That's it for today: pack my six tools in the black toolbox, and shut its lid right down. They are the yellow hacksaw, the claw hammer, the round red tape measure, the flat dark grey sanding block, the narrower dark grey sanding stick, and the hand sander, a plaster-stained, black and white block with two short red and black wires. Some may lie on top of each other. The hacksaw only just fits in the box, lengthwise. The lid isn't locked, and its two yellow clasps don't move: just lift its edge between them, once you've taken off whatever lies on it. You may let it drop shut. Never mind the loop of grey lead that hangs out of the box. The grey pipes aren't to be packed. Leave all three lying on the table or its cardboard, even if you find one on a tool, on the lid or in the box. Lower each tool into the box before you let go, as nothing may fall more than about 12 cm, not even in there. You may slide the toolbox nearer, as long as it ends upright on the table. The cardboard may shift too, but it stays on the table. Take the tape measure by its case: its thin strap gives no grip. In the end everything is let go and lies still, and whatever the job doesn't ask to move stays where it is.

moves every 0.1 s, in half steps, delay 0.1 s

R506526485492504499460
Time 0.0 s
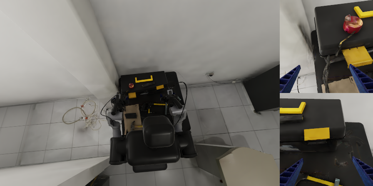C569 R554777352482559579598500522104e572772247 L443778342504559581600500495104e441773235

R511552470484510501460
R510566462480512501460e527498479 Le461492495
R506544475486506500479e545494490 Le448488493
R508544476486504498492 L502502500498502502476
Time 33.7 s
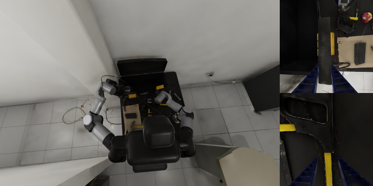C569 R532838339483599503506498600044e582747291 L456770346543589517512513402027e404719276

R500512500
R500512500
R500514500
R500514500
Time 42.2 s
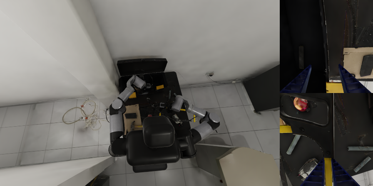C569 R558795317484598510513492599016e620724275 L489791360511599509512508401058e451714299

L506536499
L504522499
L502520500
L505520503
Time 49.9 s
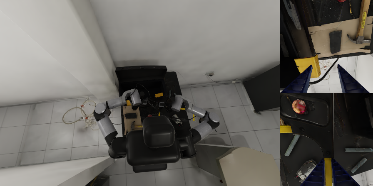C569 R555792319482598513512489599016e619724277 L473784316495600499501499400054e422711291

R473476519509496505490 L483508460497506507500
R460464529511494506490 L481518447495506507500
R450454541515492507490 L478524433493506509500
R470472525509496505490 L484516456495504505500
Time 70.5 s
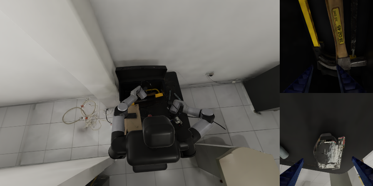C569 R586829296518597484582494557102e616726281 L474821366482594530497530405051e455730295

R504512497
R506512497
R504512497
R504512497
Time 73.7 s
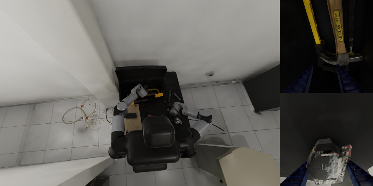C569 R589840294518597484582494556070e614731279 L475814366483595527498527404051e455727296

L511454502498498500500
L511442496494498499500
L518426501493498497500
L508452501
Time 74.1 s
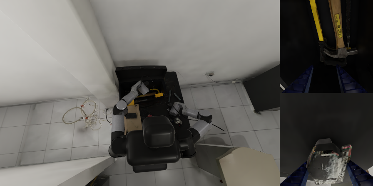C569 R589840294518597484582494556070e614731279 L478802366484596523499523403051e456721298

R490470500500504502490 L514444477494498499535
R480438499502508502490 L520424450487500498535
R469432511507512503490 L521438444493502495522
R458440515507516505490 L512476437497502496505
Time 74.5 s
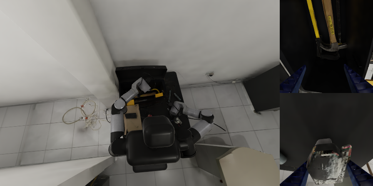C569 R586832294516597484585494552070e616727279 L482789359485597517501517402083e453714299

R454444518505518505490 L506496428496502499500
R474464515505512503490 L506498454
R474464515505512503490 L502504455498504498500
R466452514505518505490 L499510437
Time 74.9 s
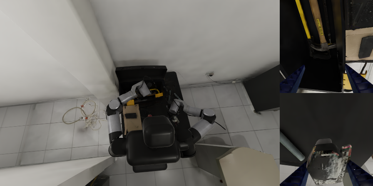C569 R578823297511598486591496542070e616724281 L483787348487598515501516401085e444714298

R455442524507518507490 L501514425496502499500
R476464514505510503490 L502510451
R472464517507510503490e500498502 L498510454
R465454518507516503490e499498504 L498512440498500498500e473488495
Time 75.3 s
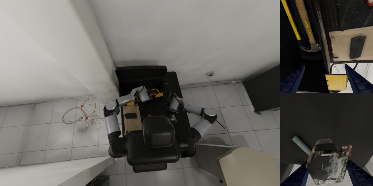C569 R571814300506599489595498531070e616721282 L484789336488598514500514401085e438715297

R453446524507518507490 L499516425e471486495
R472466517505510505490 L498508456
R475466521507508505490 L502508453500504500500
R466456526507514505490 L499512437498502498500
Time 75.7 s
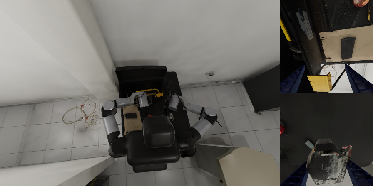C569 R563806304501600492598500521070e615720284 L484791325489599513500513401085e434714296

R457448536509516507490 L497516425
R473466521505508503490 L498510452e489488498
R475468522507506503490 L498512452498502498500e490486500
R467460530509512505490 L494514442
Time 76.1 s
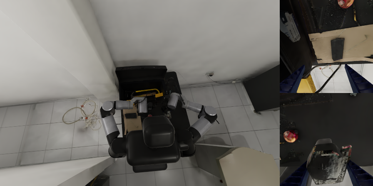C569 R556798309498600497599503512070e614718286 L484793313490599512499511401085e432715295

R456450540509512507490 L496520428498504498500
R474468525505508505490 L496514452
R475468529507508505490 L486528464496500501500
R469460534509512505490 L477544461496498501500e486512492
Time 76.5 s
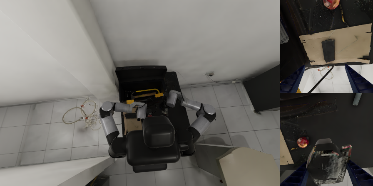C569 R549791315494600502600506505070e611716290 L484796302491599511498511401085e429716294

R459450544511512506490 L475552449494498501500e484516491
R476470526507506503490 L482532469
R474470527507508503490 L478538488494498501500
R467462534507512505490 L468554503494496501500
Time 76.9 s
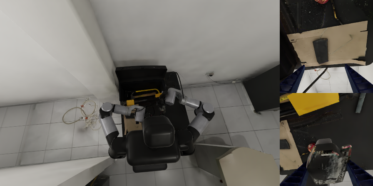C569 R543783321491599508600510498070e607715293 L480804296491599508499508400085e427719292

R459450544511512506490 L458564503492494503500
R476468528507508503490 L474542500496496503500
R475472531507508505490 L475536506496496503500
R466468540507514505490e475478519 L474542513
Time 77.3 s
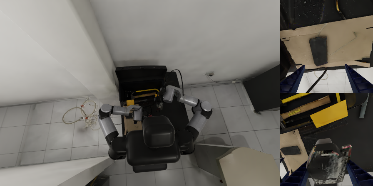C569 R536776327488598514599513491070e603713297 L474814297490599505501505400085e424722290

R456460548509514507490e468474524 L466550516496496503500
R473474531505508503490 L477532508496496503500
R472484535503512504490 L481526507
R461488547503520504490 L481530509496498501500
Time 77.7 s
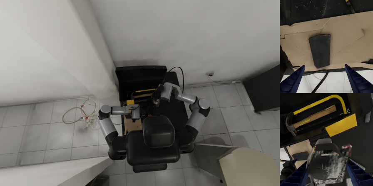C569 R528770335486597519597518483070e597710301 L470821300489599503503503400085e422725288

R455484554503520506490 L475536510494496503500
R474490537503512504490 L485524507e496518490
R476500539501516504490 L490518502e494516491
R466510549497522505490 L490516502
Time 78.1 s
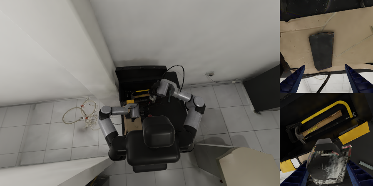C569 R521769343485596522594521472070e589710304 L466827302487599500504501400085e422728287

R457512558497524505490 L489518504
R476508539498516502490 L490514502
R478514536498514502490 L494508499
R470524548494520503490 L498504498
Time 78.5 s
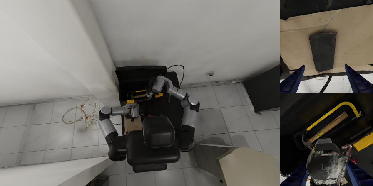C569 R513771352485596522588523459070e579711307 L465829303488599500504501400085e422729286

R462530553494524503490 L498502498
R482518538496516503490
R487528531496512503490
R480542538496516503490
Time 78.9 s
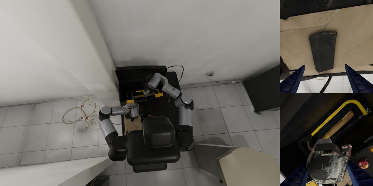C569 R507777361486597521582523448070e568713309 L465829303487599500504501400085e422729286

R475552541496518503490
R489532528498512500490
R499538518500508500490
R497556517502506502490
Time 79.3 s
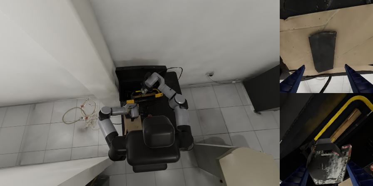C569 R503785367486597520577524440070e559715308 L465829303487599500504501400085e422729286

R498572514
R502546510500504500490
R507544505502504500490
R507560505504500501490
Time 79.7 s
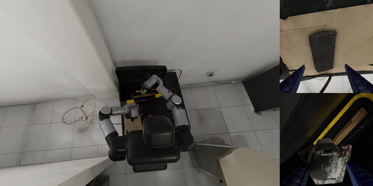C569 R502796369485596522575525438070e554720307 L465829303487599500504501400085e422729286

R508574499504498499490
R506548501
R504538501
R505536505
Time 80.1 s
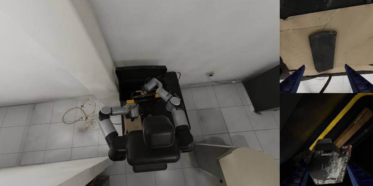C569 R502808370485596524575527440070e554726305 L465829303487599500504501400085e422729286

R508538501502502500490
R509530503e503518493
R506524501
R502518502500500502490
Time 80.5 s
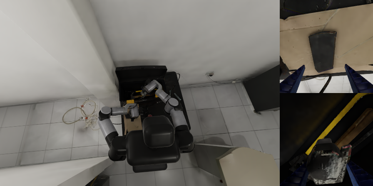C569 R503815370485596525575527440070e552728304 L465829303487599500504501400085e422729286

R504514501
R504512501
R502510502
R502510502
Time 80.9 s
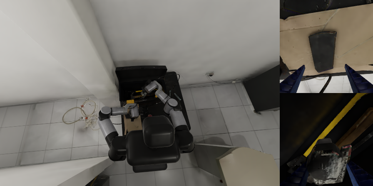C569 R503818370485596525575528440070e550730303 L465829303487599500504501400085e422729286

R502506502
R502504502
R502504502
R500504502502500500518
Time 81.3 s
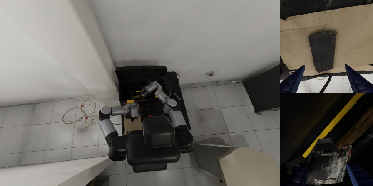C569 R504819370485596525575528440070e549730303 L465829303487599500504501400085e422729286

R500502502502500500518
R502500500500498500515
R506500501
R506500501
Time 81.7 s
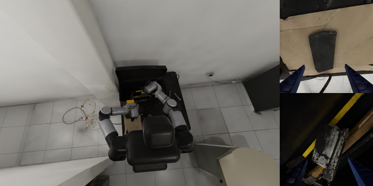C569 R503820370484595526576529441086e549730302 L465829303487599500504501400085e422729286

R504500501
hold
hold
hold
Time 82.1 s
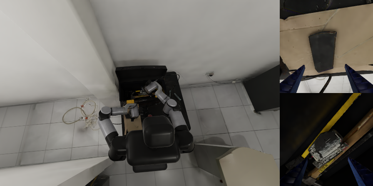C569 R504820370484595526575528441086e549730302 L465829303487599500504501400085e422729286

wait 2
L498506500
L498510502
L498512502
L500512502
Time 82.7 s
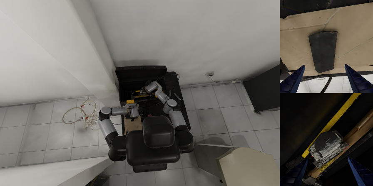C569 R503820370484595526575528441086e549730302 L464831303487599500505501400085e422730286

L498512502
L500510502
L500512502
L500512502
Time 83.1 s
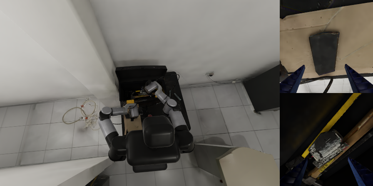C569 R503820370484595526575528441086e549730302 L464833304487599500505501400085e422731286

L498512500
L500512500
L500512500
L500510500
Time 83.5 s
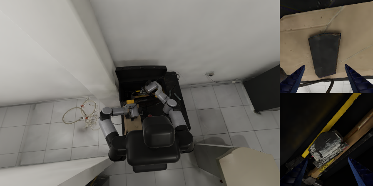C569 R503820370484595526575528441086e549730302 L463835304487599500505501400085e423732286

L500512500
L500512500
L500512498
L500512498
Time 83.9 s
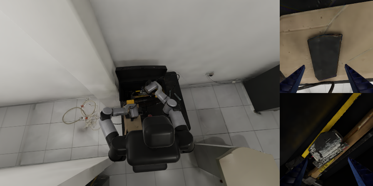C569 R503820370484595526575528441086e549730302 L463838304487599500505501400085e423733285

L500512498
L500512500
L500510500
L502510500
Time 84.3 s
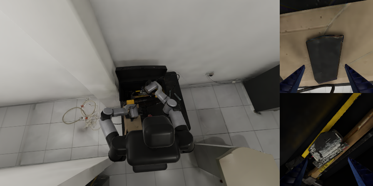C569 R503820370484595526575528441086e549730302 L463840304487599500505501400085e424734285

L502508500
L502508500
L502508500
L502510498
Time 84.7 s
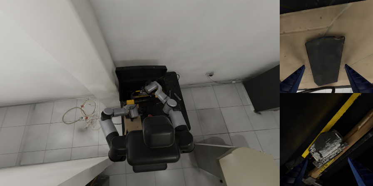C569 R503820370484595526575528441086e549730302 L463842304487599500505501400085e424735285

L502508498
L500500500
hold
L500498500
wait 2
L500496500
L500496500
L502496500500500500460
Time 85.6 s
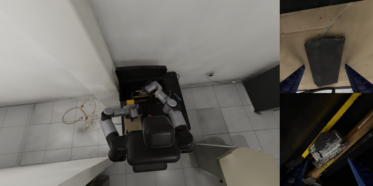C569 R503820370484595526575528441086e549730302 L463842304488599500504501400086e424736285

L500498500500500500460
L500498500500500500460
L500498502500500500460
L502498502500500500460
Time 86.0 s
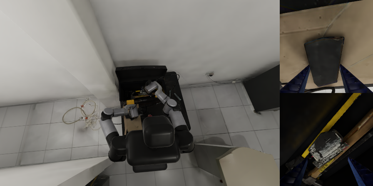C569 R503820370484595526575528441086e549730303 L463842304487599500504500400063e424735285

L500500502500500500460
L500500500
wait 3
R498454500 L509466482503490493490
R494406501500502500500 L516432465504480487490
R491404508 L522440454505474483490
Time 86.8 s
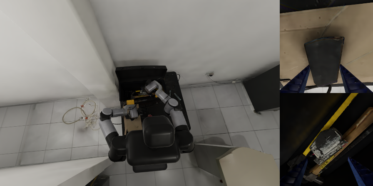C569 R504814370485596525575528439086e552729304 L463837302490600500511501401063e421734284

R489424504502498500500 L526462449507470483490
R496434501 L521464446505468483490
R496428503500502500500 L520452452505468481490
R502414487498502498494 L517422481506472485490e458478471
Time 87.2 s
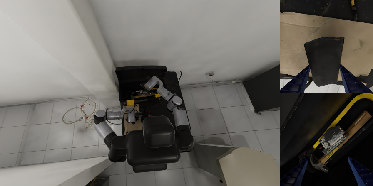C569 R502798370485596525575527439086e558722307 L468827292502600505534504406063e411730279

R508398476498504498494 L512398500502476487490e467464483
R518424462 L510406521503486491490
R526456451500502498500 L501424528502494498490
R533474444e554512495 L501432530500494500490
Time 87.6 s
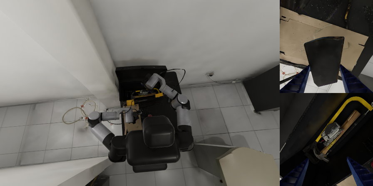C569 R505781364487596524573526436081e565716308 L470810292508599506548501412063e405723276

R518482464e530512495 L500456522
R520496462498502498500 L498458527
R532502448 L495446529500496498490
R538504439498502498500 L495436543502494498490
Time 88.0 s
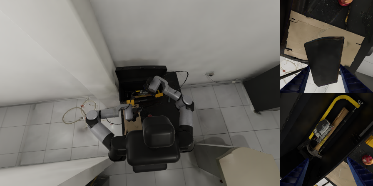C569 R511778355489597523572523435081e574718307 L470799297509599505550500413063e405717278

R525504459 L497460529
R523508459498502498500 L496466537502496500490e503492506
R529510446 L493458544e505490507
R534516435497502496500 L495452556500496498490
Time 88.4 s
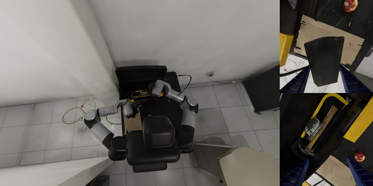C569 R517779345491597522571522433081e582719305 L469790304509599506552500415063e405712279

R521510458e531492491 L499468539
R515518459498500498500e527492491 L496478545502496500490
R520528450500502498500 L493478556
R521536435498502498500 L492472570500496500490
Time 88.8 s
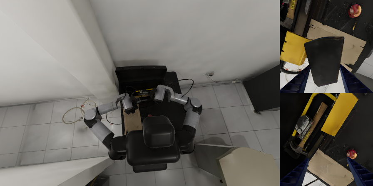C569 R521783335492598521570520431081e589720303 L468783313510599506553500415063e407710281

R515524457 L496480545
R508530462498502498500 L494488548
R506542454 L492492560500498498490
R506552442497500496500 L491490575
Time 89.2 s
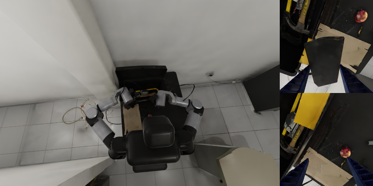C569 R524789326494598520569518430081e593723300 L467780325510599506554499416063e410709284

R504534463e505508495 L494494548
R497536468498500500500 L494496546
R492548465500502500500 L492498560
R492562453498502498500 L490498573
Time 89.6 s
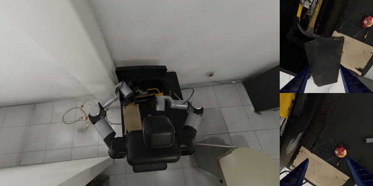C569 R524797318495598519568517429081e594727298 L466778336511599506554499416063e415709288

R495540468 L492500546
R493540471 L490506546500496500490
R487550470500502498500 L490512561500498498490
R486564456 L490512573
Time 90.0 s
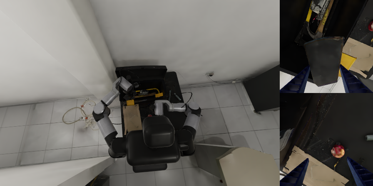C569 R522807312496598519568517428081e592733296 L464779348512599506555498416063e423709292

R493540473 L492508548
R496534476 L494518538502494500490
R490538479 L495530541
R491544471496502499500 L500550535504496497490
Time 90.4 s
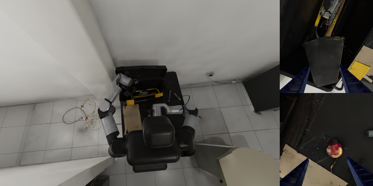C569 R520816306497598519568516428081e589738294 L464782358512599506556498417063e432711295

R494540475 L500564524506494497490
R492538477e490532479 L499574516
R497526482e495526483 L502550510
R497520484 L501548504502496498490
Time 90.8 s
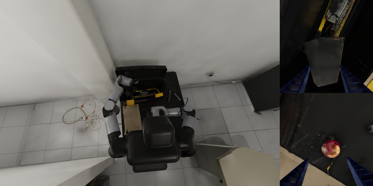C569 R518823301497599517567514427081e587744292 L465794363514599509557500418063e438716297

R496520490 L500562500504496497490
R495524485 L505578493502498498490
R498516490 L506550497
R499508494 L499546496502498500490
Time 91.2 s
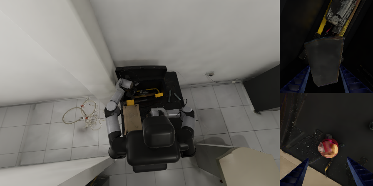C569 R517827299497599517567514427081e586746290 L466806363516598511559500419063e440722296

R500504498 L500548498e505534491
R500504498 L502554489
R500504498 L507542493500498498490
R500504498 L500532498
